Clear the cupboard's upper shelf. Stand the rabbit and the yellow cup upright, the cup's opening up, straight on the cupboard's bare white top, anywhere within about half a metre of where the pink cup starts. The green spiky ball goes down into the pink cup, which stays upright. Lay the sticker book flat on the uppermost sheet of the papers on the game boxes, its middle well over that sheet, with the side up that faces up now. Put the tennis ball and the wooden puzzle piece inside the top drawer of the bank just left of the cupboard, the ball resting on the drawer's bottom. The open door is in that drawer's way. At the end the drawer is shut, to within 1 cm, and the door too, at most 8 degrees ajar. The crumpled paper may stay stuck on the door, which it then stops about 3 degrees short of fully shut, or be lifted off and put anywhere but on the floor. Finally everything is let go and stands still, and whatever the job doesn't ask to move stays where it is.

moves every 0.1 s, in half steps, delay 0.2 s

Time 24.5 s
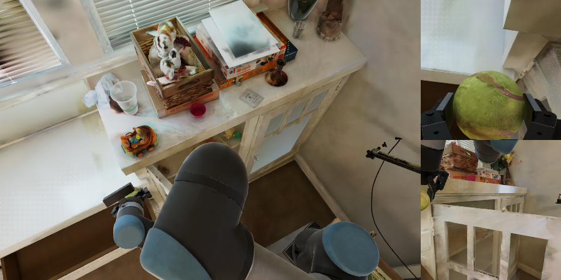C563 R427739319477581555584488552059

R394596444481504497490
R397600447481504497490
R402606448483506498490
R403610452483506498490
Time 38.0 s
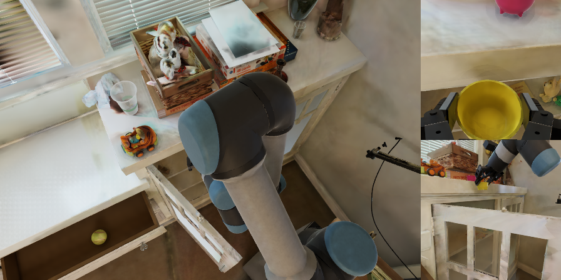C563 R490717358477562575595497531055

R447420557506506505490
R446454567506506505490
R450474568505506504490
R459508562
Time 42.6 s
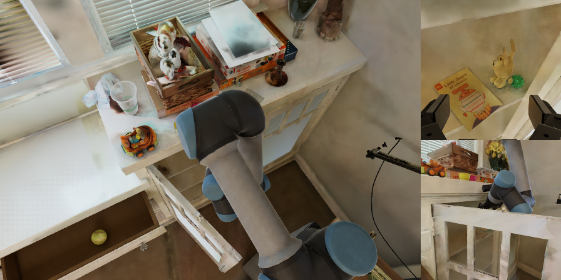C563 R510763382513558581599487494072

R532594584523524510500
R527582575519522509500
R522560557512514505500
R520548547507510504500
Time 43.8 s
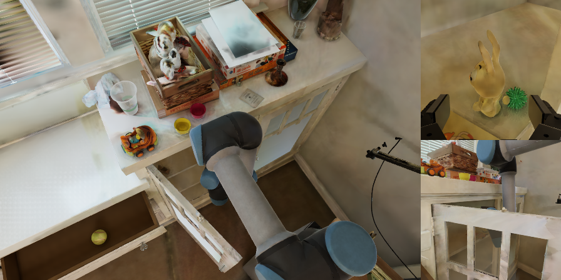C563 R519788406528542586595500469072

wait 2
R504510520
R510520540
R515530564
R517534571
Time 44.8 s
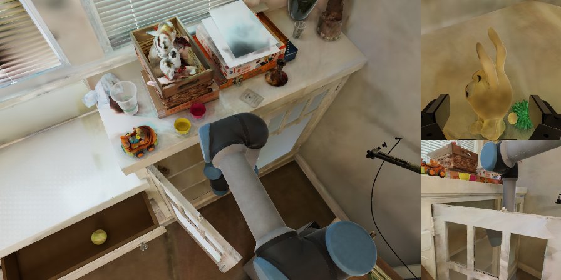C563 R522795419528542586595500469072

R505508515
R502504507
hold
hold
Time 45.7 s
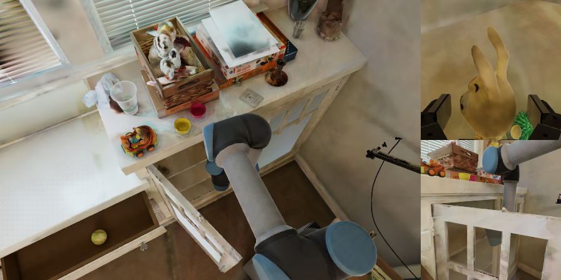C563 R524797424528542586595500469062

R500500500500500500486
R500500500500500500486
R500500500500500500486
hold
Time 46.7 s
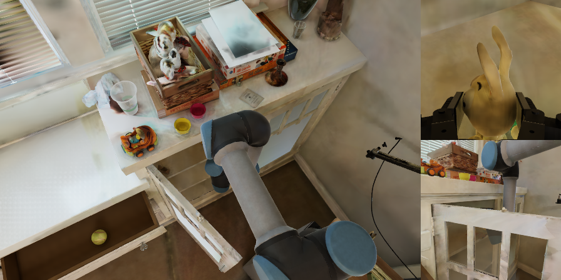C563 R523792419528543586595499469045

R517406390499498502490
R526400392
R533386402496496502490
R534380407494496500490
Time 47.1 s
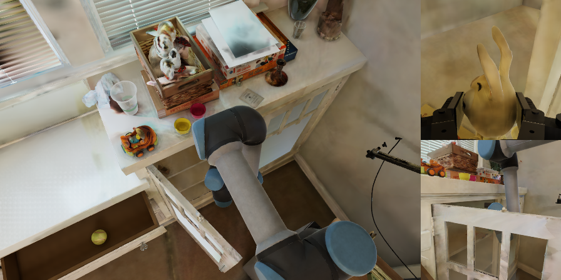C563 R524780400527543586595499470045

R532368424493492499490
R530362433493490499490
R523352453496486499490
R518346465496484499490
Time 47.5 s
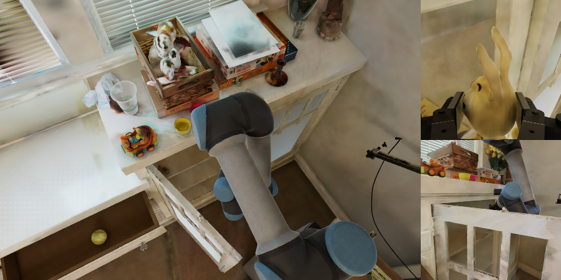C563 R530759383524548585596497474045

R510342485498478499490
R505342494500474497490
R496340510503468497490
R491340519505464497490
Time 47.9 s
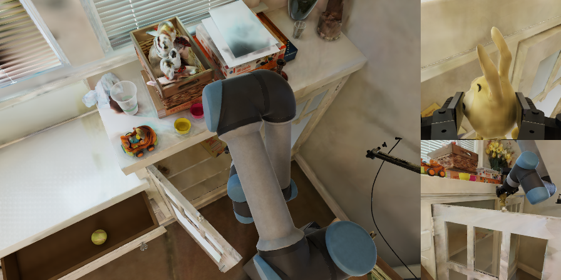C563 R533732377515550585599495485045

R480346538508456499490
R470356549510452501490
R459380562509448505490
R453402565509448508490
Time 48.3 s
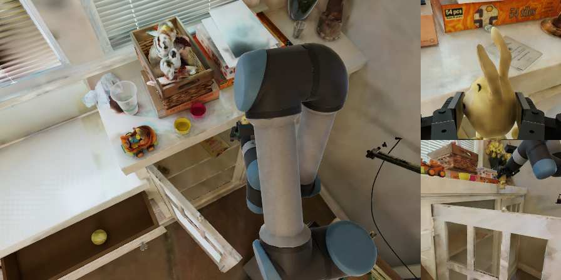C563 R530705381494548588599494510045

R452442567506456511490
R454468564505464510490
R461508562503478505490
R467528559503488503490
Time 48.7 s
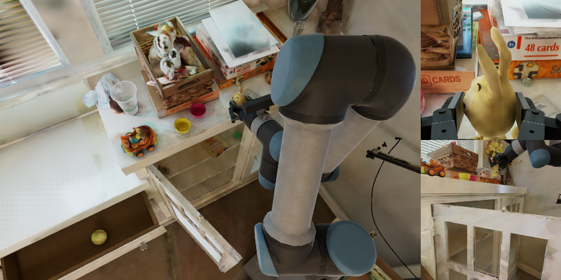C563 R522690393465543583592498539045

R477542544
R486540528
R495532512
R498526506
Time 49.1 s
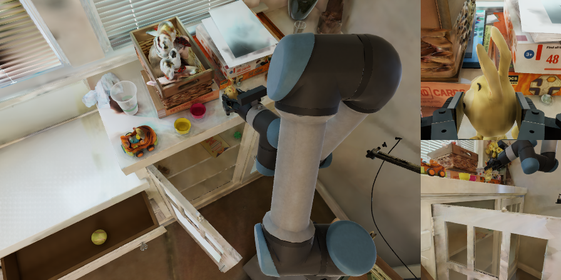C563 R516696402458542580589500546045

R499512502
hold
hold
hold
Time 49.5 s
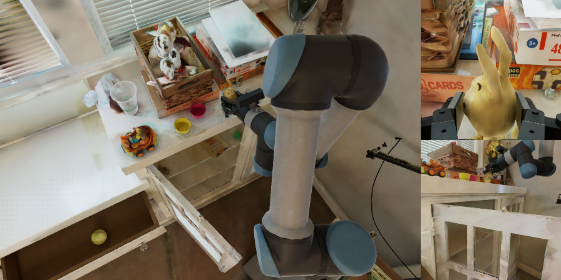C563 R516700403458542581589500546045

R500498500500500500535
R500498500500500500535
R506494487500500500535
R512490474500500500523
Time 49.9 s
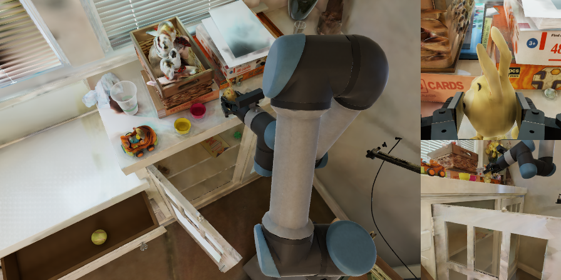C563 R516700403458542581589500546051

R524484455500500500511
R528480447
R528480450
R524482457
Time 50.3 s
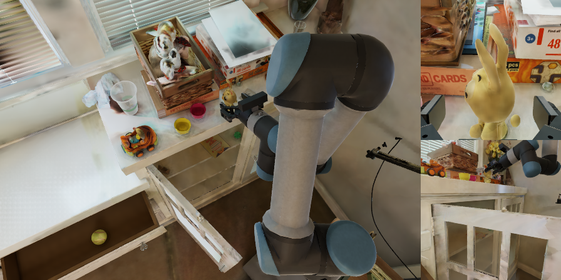C563 R518699398458542580589500546080

R514488478
R506492490
R500496500
R503496500
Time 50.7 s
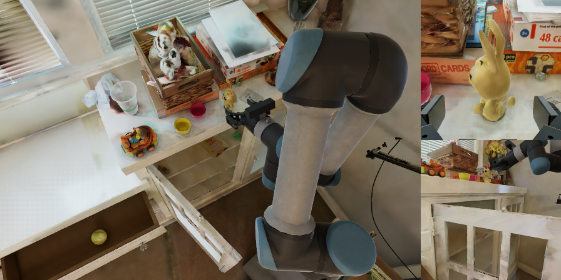C563 R522697391458542580589500546080

R502496501
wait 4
R513514488502506486460
R527530476503510473460
R544564459500512452460
R551586451496512441474
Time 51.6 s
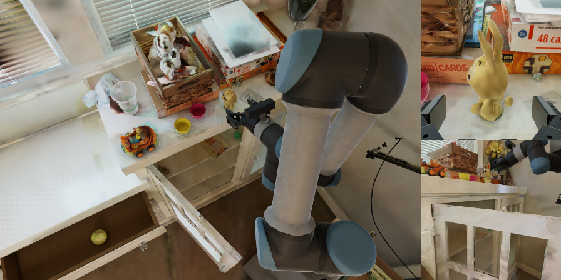C563 R523697390462543582589495545070

R545614455490506435490
R537626464487502436500
R523642483486492443500
R514648493487490446500
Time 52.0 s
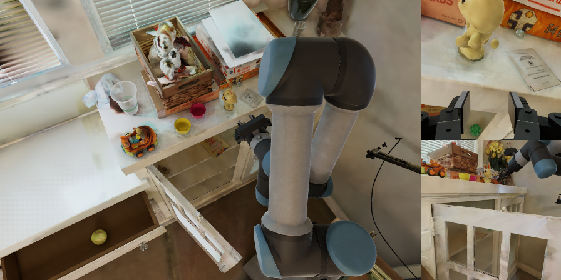C563 R532713383485555582585465540036

R499650513488484453500
R491648522491482455500
R485646538494480458500
R481644542495480461500
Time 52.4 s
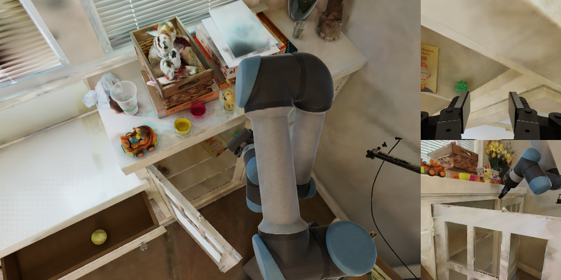C563 R534739383499563577566442548036

R476640551496480462500
R474636554498478466500
R470634561497480468500
R470632564495480469500
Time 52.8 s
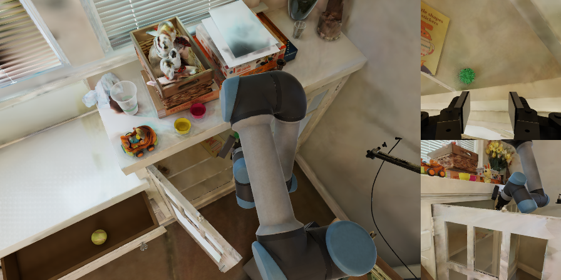C563 R530764392505564576543430557036

R470624564494484471500
R473616567494486473500
R480598559492494479500
R486586555490498484500
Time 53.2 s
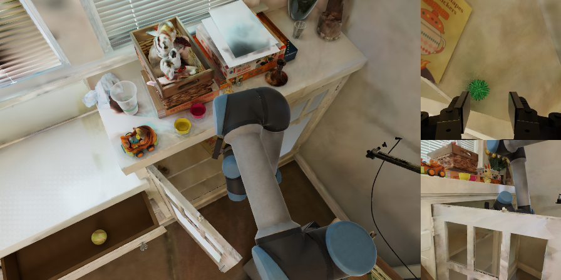C563 R525786404509565576522425562036

R501560541489508491500
R512542535490512494500
R514520515494512498500
R506508505
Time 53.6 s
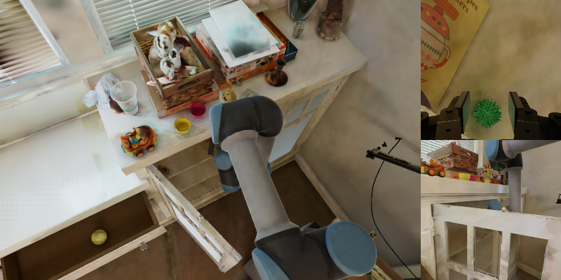C563 R523799415515568572516426566036

hold
R498504499
hold
R500504497
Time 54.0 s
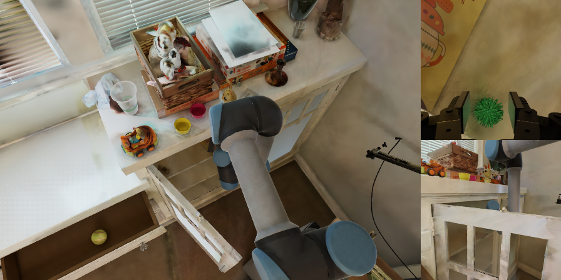C563 R525801416518569570518427566036

R500504497
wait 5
R516506503494502500500
R532510506490504502500
R543514511486506504500
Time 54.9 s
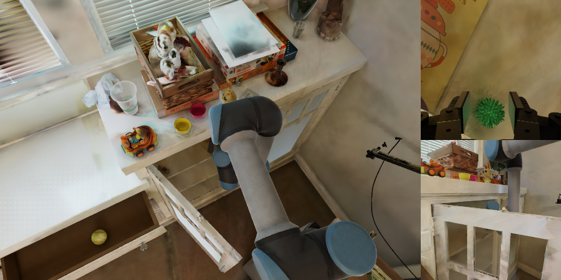C563 R525801416519569570518428567036

R543512514488506505500
R534512519492504503500
R524512521495502503500
R513510522
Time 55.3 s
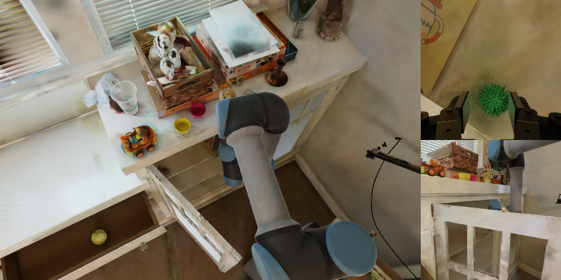C563 R532805417519575564521434572036

R510512516
R504506511
R503504505
hold
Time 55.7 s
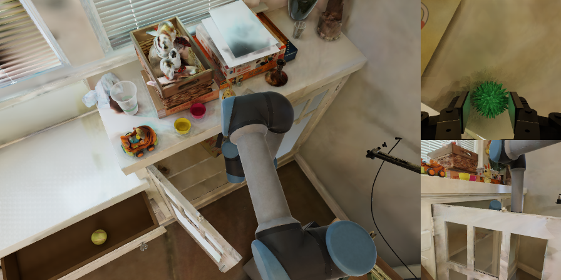C563 R534807420519576562522435573036

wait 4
R500500503
R500502503
R500502503
R502504501
hold
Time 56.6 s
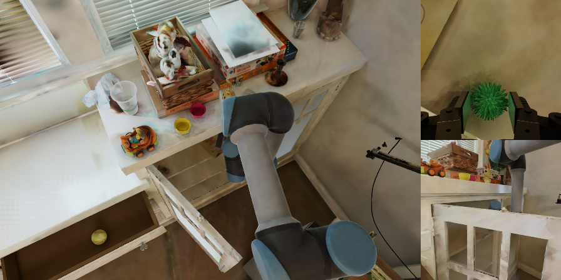C563 R534807421519576562522435573036

R502504501
R502504501
R502506501
R500500500
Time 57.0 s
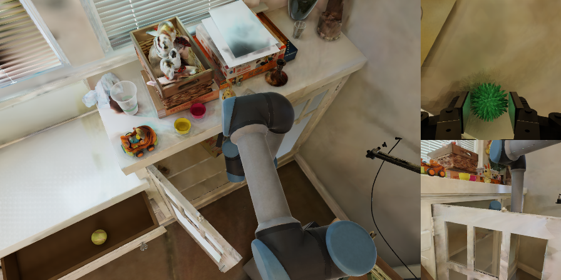C563 R534808421519576562522435572036

R500500500
hold
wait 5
R500500500500500500489
R500498500500500500489
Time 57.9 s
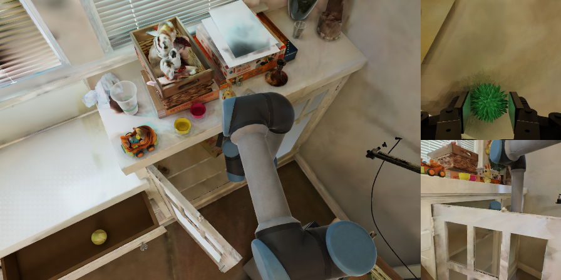C563 R535808421519576562522435573036

R490494499503496500490
R482490500503492500500
R466490499506486500500
R459492498507482498500
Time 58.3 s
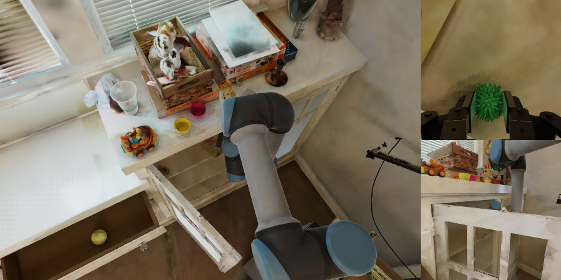C563 R534807421518576563521435572026

R456492499507480498500
R463494497505482497500
R477498496503490500500
R490500496
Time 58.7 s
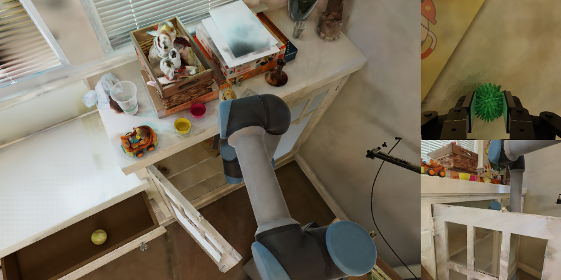C563 R527806421512573567513432572026

hold
hold
hold
R485494490504496498500
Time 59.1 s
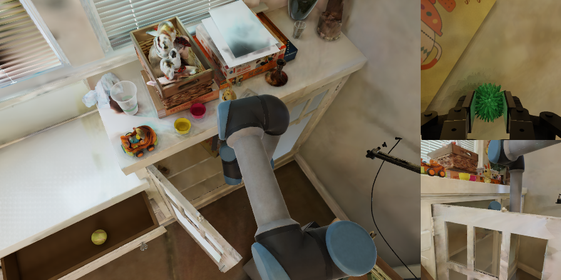C563 R525805421510572568511431571026

R470484479507490498500
R469468462507490498500
R480458453507492498500
R489444445506498502500
R494440444505502504500
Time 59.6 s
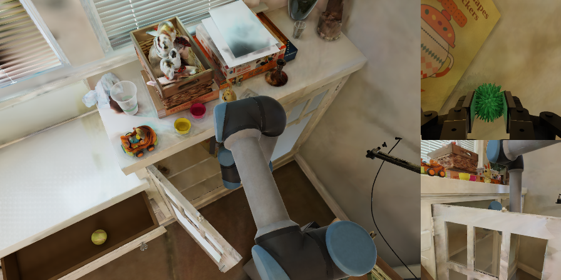C563 R521802416507570571507428570026

R500422428501508508500
R502408416498512511500
R504392405494516516500
R505386406493518517500
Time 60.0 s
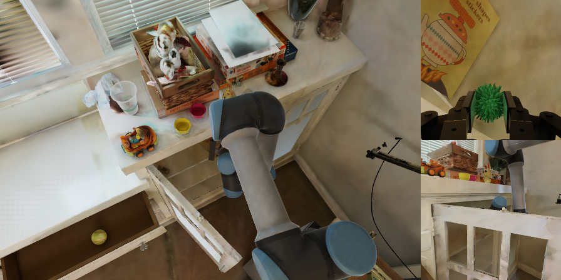C563 R521791404507569572510428568026

R503378409490522518500
R500374418487524518500
R494366428483526520500
R492362434483526520500
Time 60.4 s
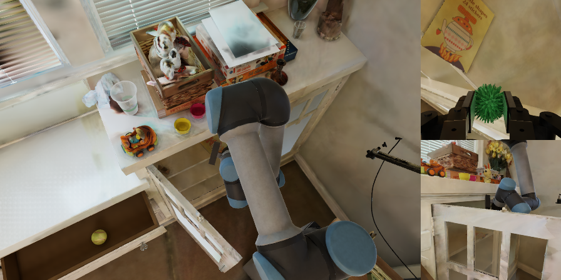C563 R522771386508574566526434571026

R485356447484526521500
R482356454486526522500
R472352468489528525500
R467352474490530526500
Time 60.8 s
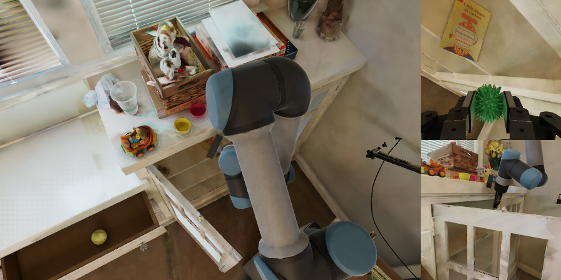C563 R520747374508582556545447571026

R458352490491530529500
R452354500491530532500
R438362522492528536500
R430370537493528539500
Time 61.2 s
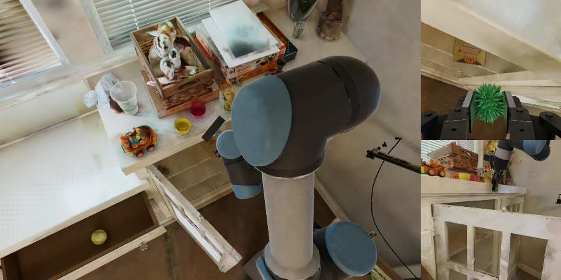C563 R514721370504587549566461565026

R421394556493524542500
R418410566493522539500
R424446569494518534500
R433466567495514527500
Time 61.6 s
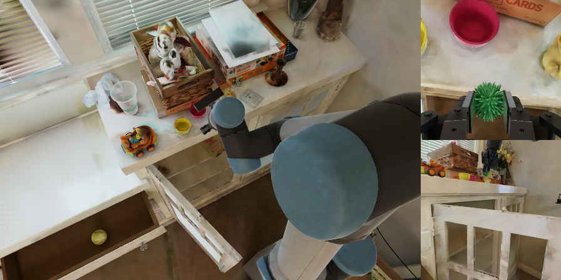C563 R501700377490589544583483554026

R451506553497508519500
R462526546498506511500
R478542531498504506500
R486542525
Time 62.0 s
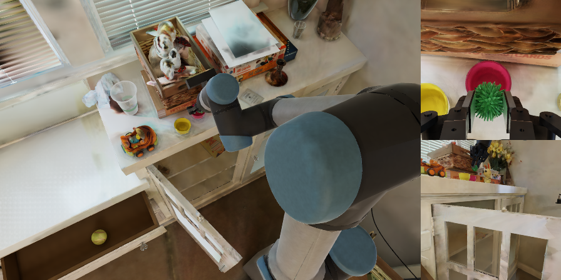C563 R490696388479588542588498547026

R492536515
R494530513
R496516507
R498506506
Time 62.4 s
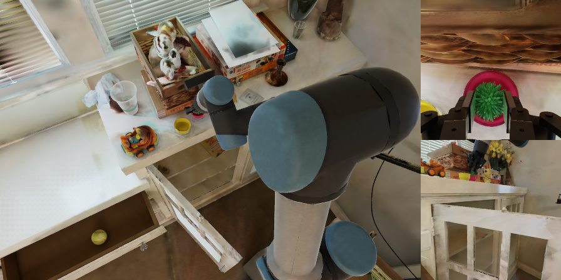C563 R487704392478588542589500546026

hold
hold
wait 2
R499498502500500500515
R500500500500500500515
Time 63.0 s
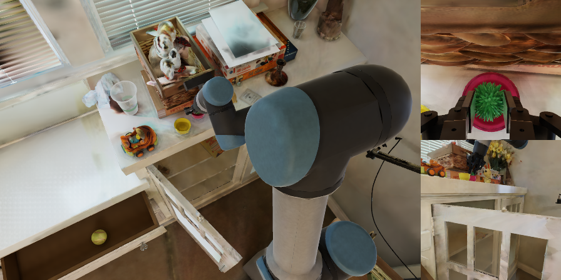C563 R487705393478588542589500546026

R500500500500500500513
hold
R502488494
R505476488
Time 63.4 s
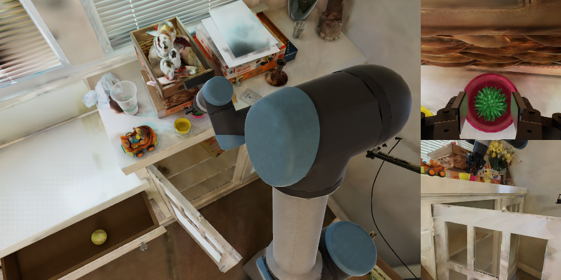C563 R487705393478588542589500546040

R510458480
R513450477
R513450477
R512456481
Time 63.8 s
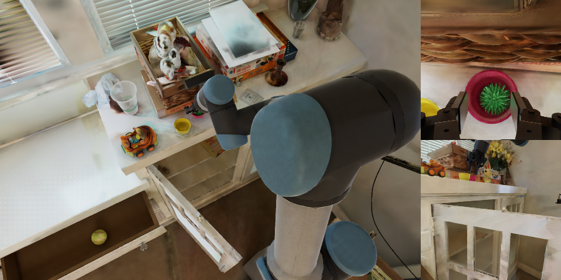C563 R488702391478588542589500546040

R508474488
R504488495
hold
hold
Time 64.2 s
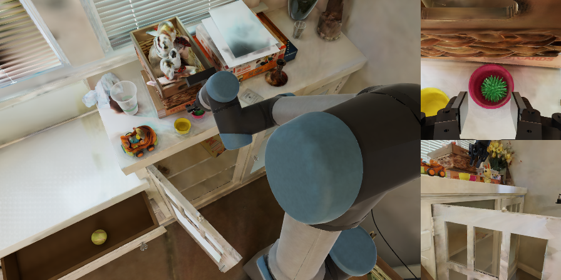C563 R490694388478588542589500546040

R513510477497502503484
R526522456493504508484
R541546427488512514486
R550562413486518519500
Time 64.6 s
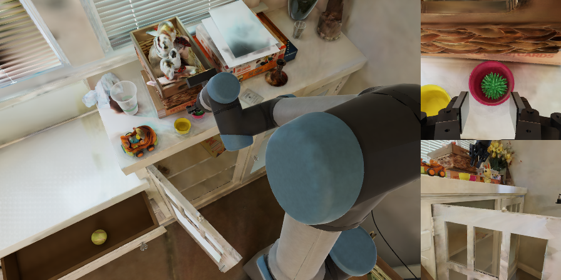C563 R491695385478589541589501546032

R554584409482528524500
R554596417482532527500
R544618440482542527500
R538632456483546528500
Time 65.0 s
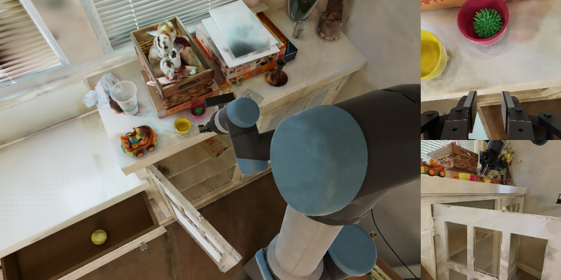C563 R499708370471589535593517533024

R529642483485554529500
R525646493486554531500
R520650510489556533500
R517650517494556534500
